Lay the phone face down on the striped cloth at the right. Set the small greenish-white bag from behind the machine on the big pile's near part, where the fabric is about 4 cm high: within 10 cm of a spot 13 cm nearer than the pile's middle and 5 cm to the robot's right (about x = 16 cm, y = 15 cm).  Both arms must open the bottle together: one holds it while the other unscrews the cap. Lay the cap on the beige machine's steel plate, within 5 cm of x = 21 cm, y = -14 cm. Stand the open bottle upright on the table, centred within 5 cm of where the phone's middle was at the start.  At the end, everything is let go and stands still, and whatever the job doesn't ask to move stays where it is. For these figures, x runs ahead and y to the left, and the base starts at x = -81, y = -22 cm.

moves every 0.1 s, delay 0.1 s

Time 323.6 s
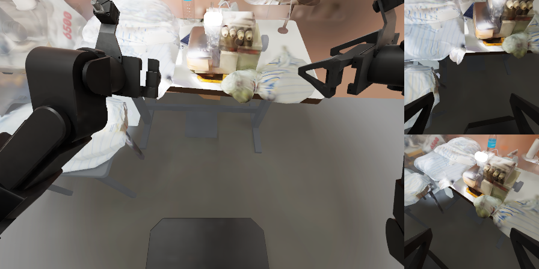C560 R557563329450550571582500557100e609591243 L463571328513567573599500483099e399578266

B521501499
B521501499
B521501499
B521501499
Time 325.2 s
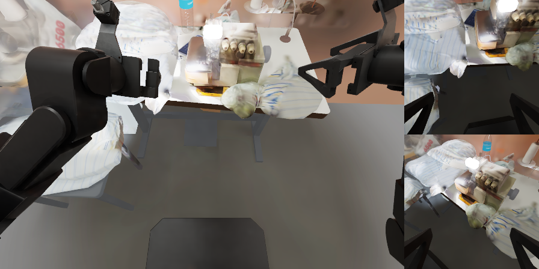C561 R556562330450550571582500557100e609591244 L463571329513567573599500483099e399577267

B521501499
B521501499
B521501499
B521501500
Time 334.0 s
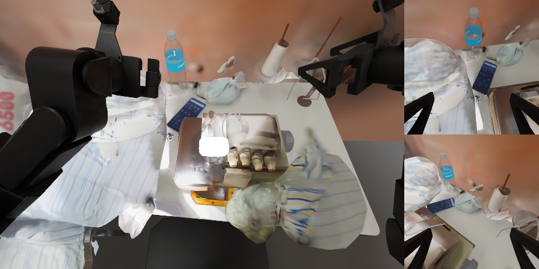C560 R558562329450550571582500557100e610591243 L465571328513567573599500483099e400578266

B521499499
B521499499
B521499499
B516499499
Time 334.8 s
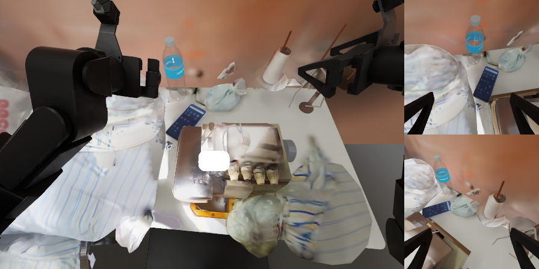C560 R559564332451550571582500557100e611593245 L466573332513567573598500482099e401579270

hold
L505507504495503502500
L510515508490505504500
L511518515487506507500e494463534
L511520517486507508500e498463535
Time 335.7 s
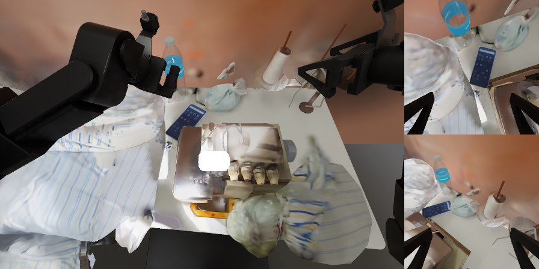C560 R559564332451550571582500557100e611593245 L474585337514588546594503466099e401563286

L517522518485507507500e519477530
L514521519486506508500
L517524517485507507500
L517526517485507507500
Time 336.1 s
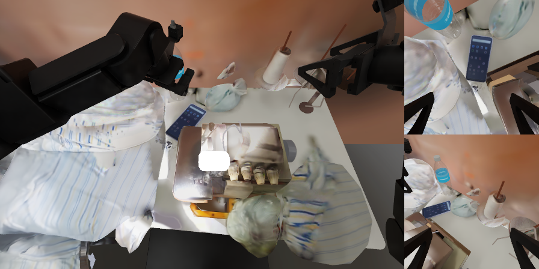C560 R559564332451550571582500557100e611593245 L480594342509597524589503454099e408556296

L514529518485506507500e529483526
L512528518487504506500
L507521515492502506500
L505520507495501503500e516491512
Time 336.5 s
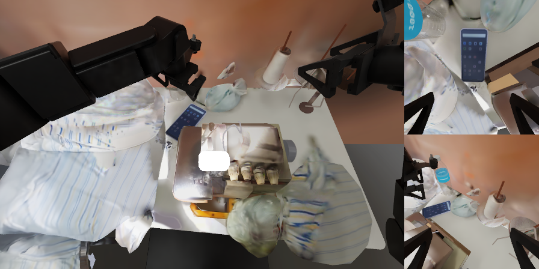C560 R559564332451550571582500557100e611593245 L485605348503600505584500445099e417552304

L504518503e510488509
L500514504
L503512502499500501500
L505511501e509491507
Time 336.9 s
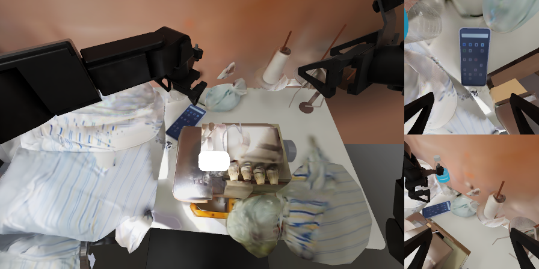C560 R559564332451550571582500557100e611593245 L485611349501600502584500445099e421549307

L506511499498501500500e509488508
L501507502500502503500
L503504505
L505507501
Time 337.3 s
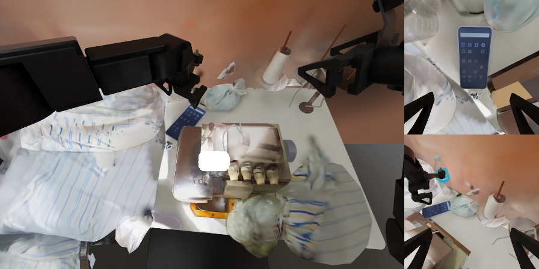C560 R559564332451550571582500557100e611593245 L486616349501600500584500445099e422547308

L506507500e509489507
L505505499e507489507
L501499503
L504496505
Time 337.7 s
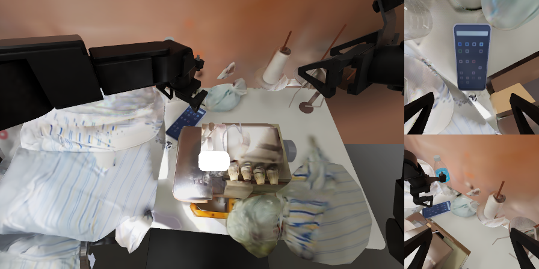C560 R559564332451550571582500557100e611593245 L486619348501600499583499445099e424545309

L504497503
L505497503
L505497503
L504497503
L501498502
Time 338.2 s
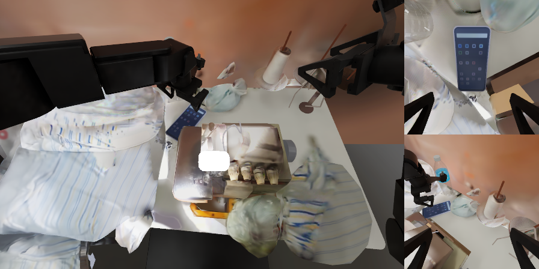C560 R559564332451550571582500557100e611593245 L487618348500600499583499444099e424545310

hold
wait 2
L501514501
L502529502
L501527498
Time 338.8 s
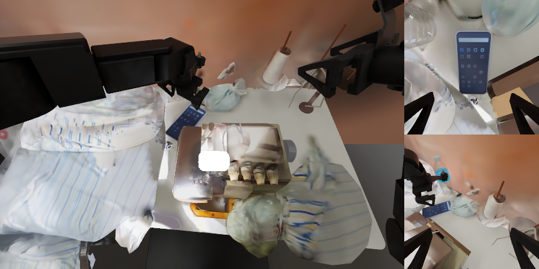C560 R559564332451550571582500557100e611593245 L488619351501600502583500444099e425546310

L499535492496499501500
L499537495
L499529494
L498529491497500501500
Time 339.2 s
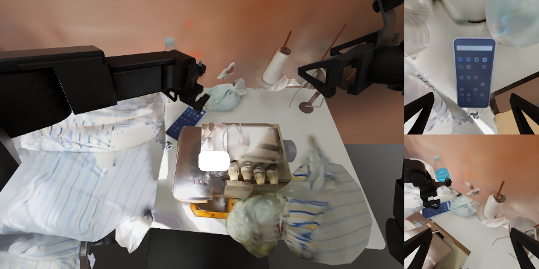C560 R559564332451550571582500557100e611593245 L488629352501600501584500445099e429550310

L499528494e509510499
L499530494e510511499
L499522490496499501500
L499519491497499500500
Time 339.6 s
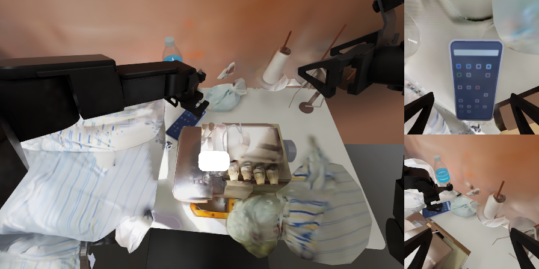C560 R559564332451550571582500557100e611593245 L488636352501600502583500445099e432553310

L500518492
L500519491
L501518489
L500516491
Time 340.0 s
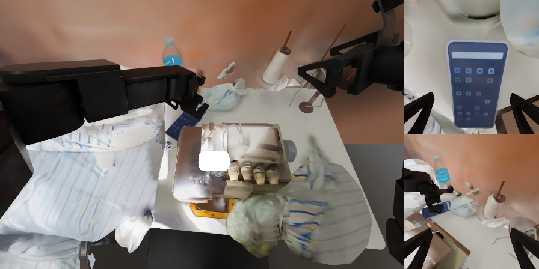C560 R559564332451550571582500557100e611593245 L488640352501600502584500445099e433555309

L500515491
L500515491
L501516490
L501514490
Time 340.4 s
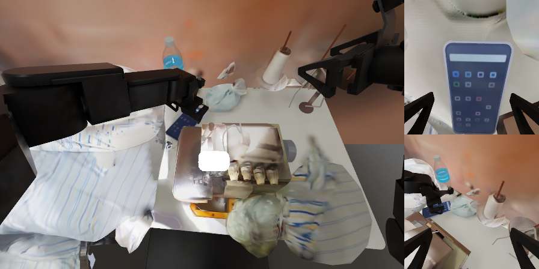C560 R559564332451550571582500557100e611593245 L488643353501600501584500446099e434556309

L500511491
L500508491
L500508491
L501508491
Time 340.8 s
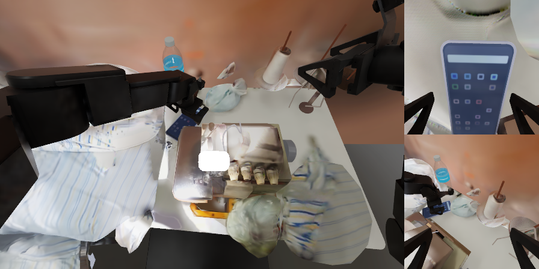C560 R559564332451550571582500557100e611593245 L488644352501600501584500446099e435557309

L501508491
L501506492
L501503496
hold
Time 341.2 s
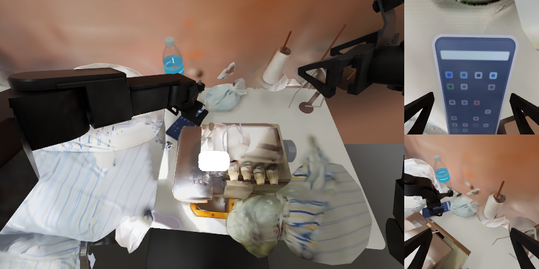C560 R559564332451550571582500557100e611593245 L488646350501600500584499445099e435558308

hold
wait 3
L501500499500500500460
L501500499500500500460
L500500500500500500460
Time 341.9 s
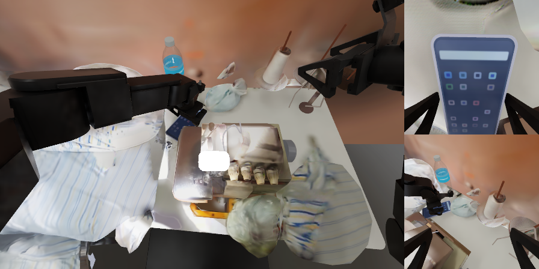C560 R559564332451550571582500557100e611593245 L488646350501600500584499445082e435558308

L499500500500500500460
L500500500500500500460
L500500500500500500460
hold
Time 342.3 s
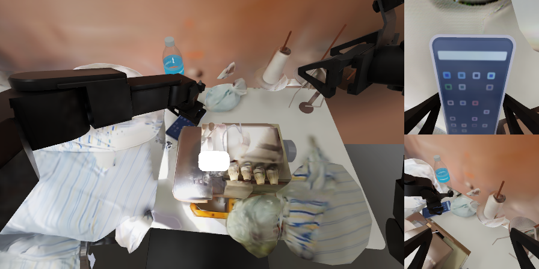C560 R559564332451550571582500557100e611593245 L488646350501600500584499445078e435558308

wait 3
R497498500500498501500 L498491501
R493497500499496503500 L497483502
R491496501498495505500e514488505 L495473504
R489495503498494506500e517485507 L492465510
R493498503497494503500 L488455516
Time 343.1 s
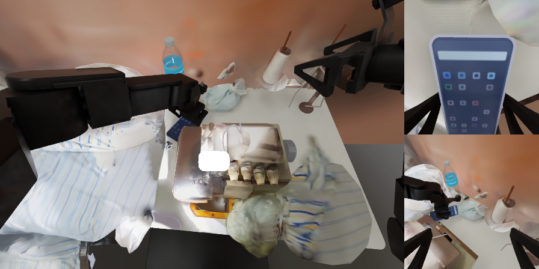C560 R555562331443547567578506562100e612592246 L489643348501600497583498444078e433557309

R492497504497494505500 L489451515
R491496504498494505500 L493450509503500499490
R492497504498495505500e509489508 L495449504503500498490
R493498503498496504500e511488506 L497457502502500498490
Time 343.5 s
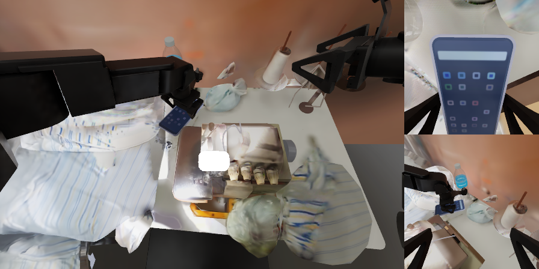C560 R551560331434544561571513569100e615589249 L485630349499600497583499445078e427549309

R496501503497496501500 L497456502503501497490
R496498504497496503500 L497454501503501496490
R494498504498496504500 L496448500504500495490
R497500503498498503500 L497461505504500496490e485472500
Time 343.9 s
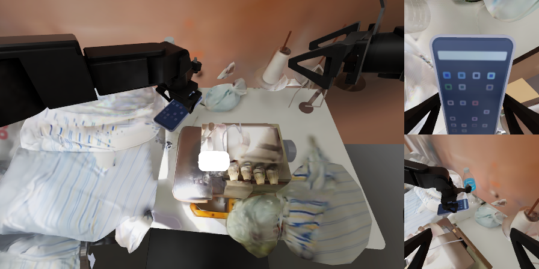C560 R548559331428542556566517573100e617586251 L484617346501600497583497444078e421543309

R495500503498497503500e504494505 L502462501505502491490e481474496
R491497503498495505500e504493508 L502460499506503488490
R495499504498496503500 L500463495505503488490
R496497505498496503500 L504461499507503485490
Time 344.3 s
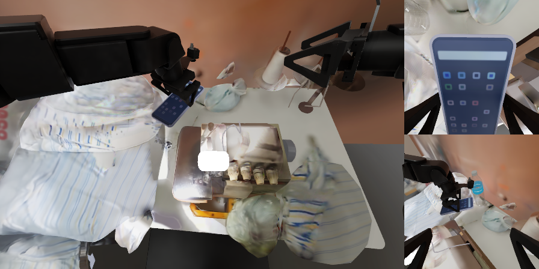C560 R545558330422538550561522576100e617586253 L485607343513599500580489442078e414537307

R492497503497495505500 L509459496506504482490
R490495504497494506500 L508459494507504480490
R488496504497493506500 L507465493506504480490
R488496505497494506500 L507469490505504481490
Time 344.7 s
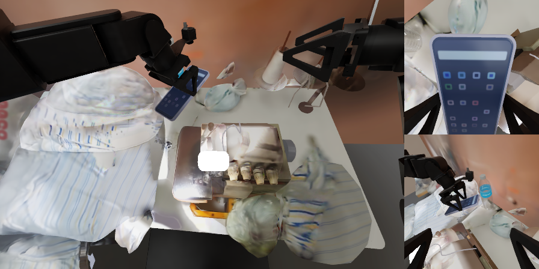C560 R542555330416533543552528580100e616585255 L490594341538592505572474436078e405537301

R489496504497494506500 L507468493506503481490
R489496503497493506500 L508467494506503480490
R489496504497493506500 L507469494506503480490
R489496505497494507500e497497511 L506471494506503481490
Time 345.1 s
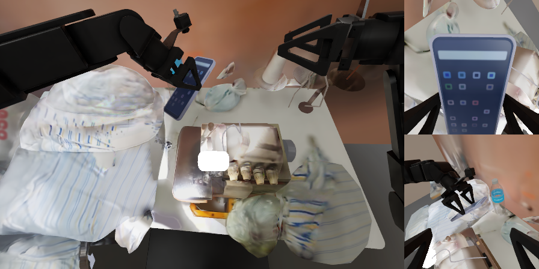C560 R537553330410527534542534584100e613586259 L495585337562578506558459430078e398540294

R488497504497494507500e497497511 L506470494506503481490
R489498504497493505500 L506470494506503481490
R489495505497493506500 L506470494506504481490
R488495505497494506500 L505471494506504481490
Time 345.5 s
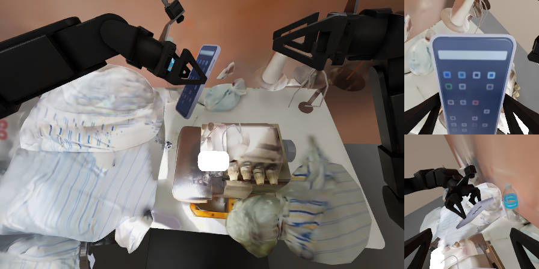C560 R532551330405519524529540587100e611586263 L499576333582557506541450424078e394545289

R488496504497494506500 L505471496506502482490e496517488
R488496503497493506500 L504472497505502482490e498518489
R488496504497493506500 L506471496506503480490
R489496505497494506500 L505474498505502482490
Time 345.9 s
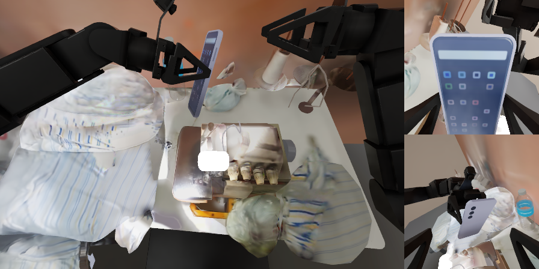C560 R527548330402511514517544588100e607586267 L503566328594533503521447418078e393551285

R491497505497495505500 L506477501504501485490
R492498504497496504500e499495509 L505480500503502488490
R496500504498498502500e503494506 L502484502503501493490
R497502503499498500500 L501486504503499494490
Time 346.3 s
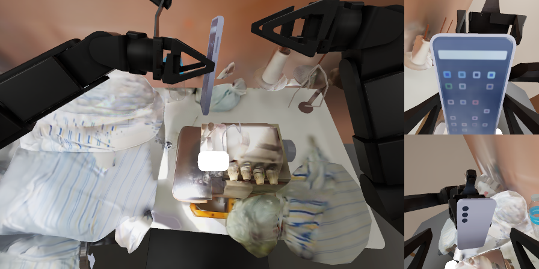C560 R523546330400504506507548588100e604587270 L506561326599516499508447416078e394555284

R499500504499499501500 L501486503503500493490
R498499504498498502500 L502486501503501493490
R497499503498498502500 L502487503503500493490
R496499504499498501500 L501486503503500493490
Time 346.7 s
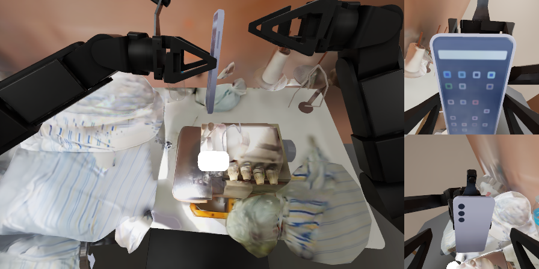C560 R523546330400502504505548587100e604586271 L507558325600507498502447415078e395557284

R495499503499497502500 L501487502503500494490
R497499504 L500489503503499495490
R498501504e502496503 L499490504502499497490
R499501503e504496502 L498493505
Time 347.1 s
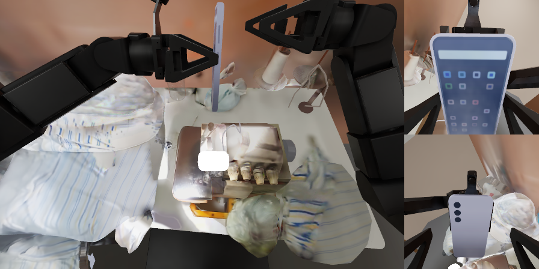C560 R521546330400500501501549587100e603586272 L508555324600500497498448415078e396559284

R500501502 L498493505
R502500503 L498493504
R502500503 L498493504
R502500503 L498494503
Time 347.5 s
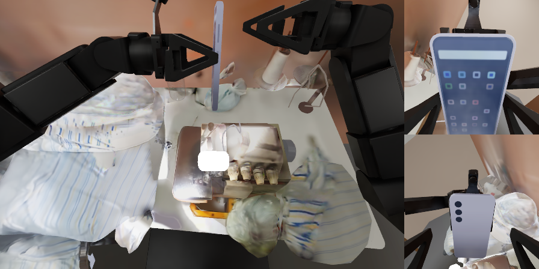C560 R521546330400500501500549587100e603586273 L508555325600500498498448414078e396559284

R501501502 L499496502
L500497501
L500497501
L500498501
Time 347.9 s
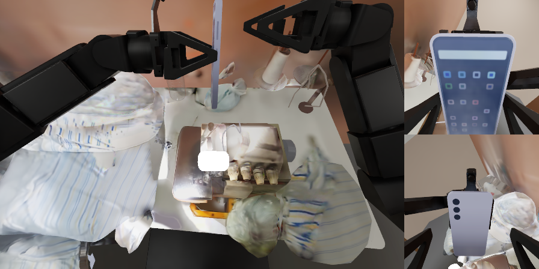C560 R521546331400500501501549587100e604585273 L507554325600499498498449414078e396559284

L500498500
L500498500
L500498501
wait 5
R488499499499500500500
R478499499
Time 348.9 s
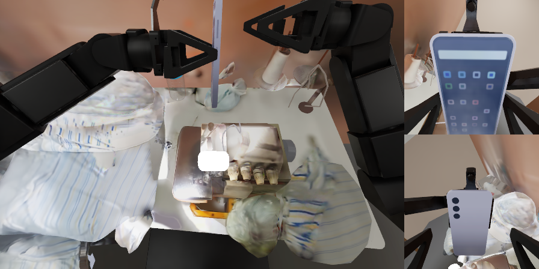C560 R521546331400500501501550587100e603585273 L507554325600499498498449414078e396559284

R475498496500500499500
R476495494
R481494493
R483495494
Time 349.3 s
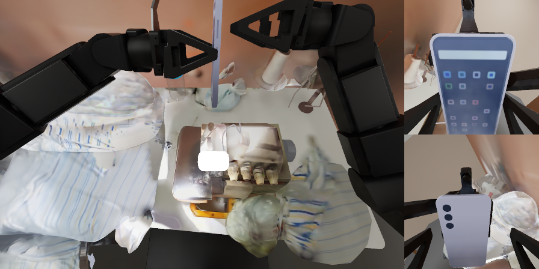C560 R514547332400502503503552585100e600586275 L507554325600499498498449414078e396559284

R485496494
R488496494
R489495494
R489495495
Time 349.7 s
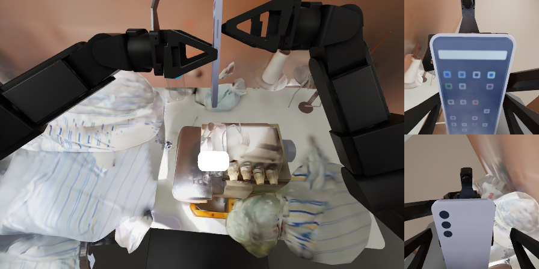C560 R510547332400502503503552585100e597587277 L507554325600499498498449414078e396559284

R488495495
R488495495
R492496495
R495495495
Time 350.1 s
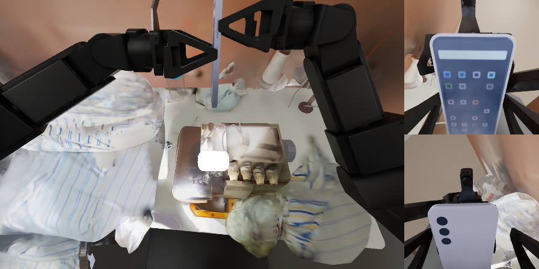C560 R507547332400501502503552585100e595587278 L507554325600499498498449414078e396559284

R496496495
R496496495
R496496495
R496496495
R497496496
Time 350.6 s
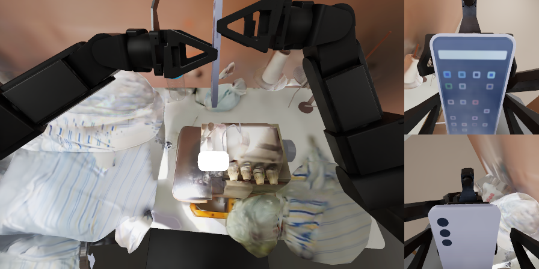C560 R507546331400501502503551586100e595587278 L507554325600499498498449414078e396559284

R499498498
hold
hold
hold
R500499500500500500460
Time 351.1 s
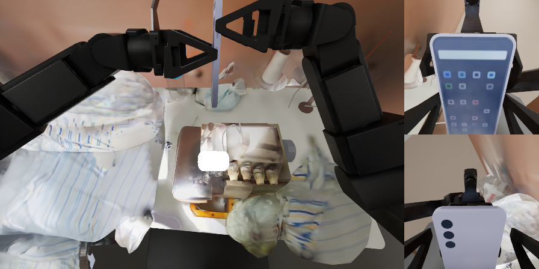C560 R506546330400501502502551586100e595587278 L507554325600499498498449414078e396559284

R500500500500500500460
R500500500500500500460
R500500500500500500460
R500500500500500500460
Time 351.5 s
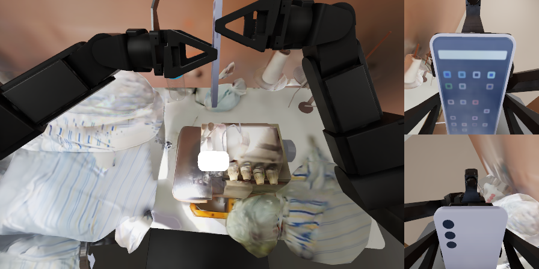C560 R506546330400501502502551586079e595587278 L507554325600499498498449414078e396559284

R500500500500500500460
hold
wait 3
L500500499500500500522
L500500500500500500522
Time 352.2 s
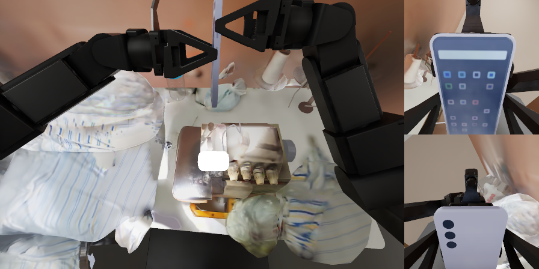C560 R506546330400501502502551586079e595587278 L507554325600499498498449414079e396559284

L500500500500500500520
hold
hold
L500502500
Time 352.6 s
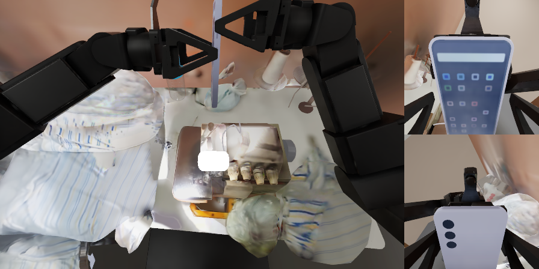C560 R506546330400501502502550586079e595587278 L507553325600499498498450414098e396559284

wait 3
R515499500 L485502500500500501500
R530500500 L471503501
R535500502 L466504505499498502500
R538507500498505493490 L474515515500497509500
R535511492496505488490 L487522517501499513500
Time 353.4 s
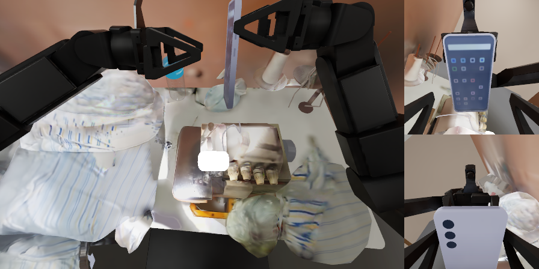C560 R514546330400503501502551586079e601586275 L500554325600502496497452413098e392556282

R533508487498504489490 L492519519502498512500
R531506484499504488490 L496521520502499514500
R531510483497505485490 L500526520502500518500
R522506485499503489490 L502517516501500512500
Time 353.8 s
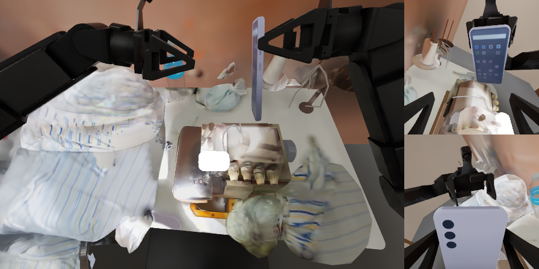C560 R526552326402521506517556581079e612581268 L497563331598522497507455411098e393553284

R523506486499504488490e531477484 L504516515502500511500
R525510483496505485490e534472482 L504526518503500517500
R532517478496505480490 L507529522503500519500
R527517476496504481490 L507527524503500519500e520496521
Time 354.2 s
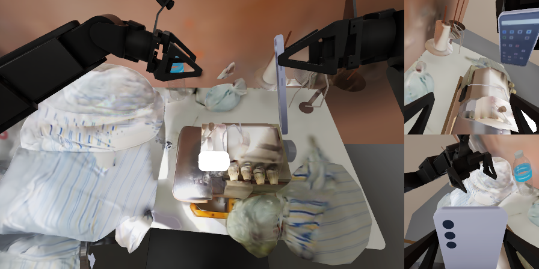C560 R536557321409539512534555576079e624573261 L499571337591542498515462409098e397551290

R525518477495504481490 L507527523502501519500e523497521
R526517477495504481490e530460481 L508527523502500518500
R527517478496504481490e529455482 L507527524503500519500
R528518476495504480490 L507527523503500519500
